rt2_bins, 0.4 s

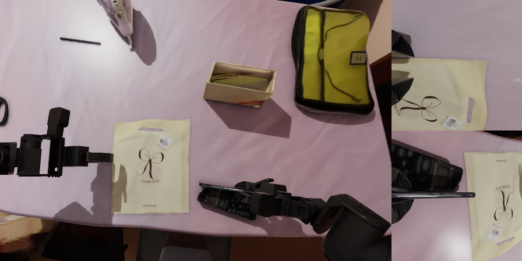R 264 -136 66, 8 57 -82, 100 -5 6, 9. L 319 284 45, 5 -48 -88, 9 -87 48, 30. Camera 304 29 861, 16 -2 -99, 10 -99 3

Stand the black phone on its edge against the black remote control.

0 129 129 129 129 126 128 194 128 128 128 128 128 128 175
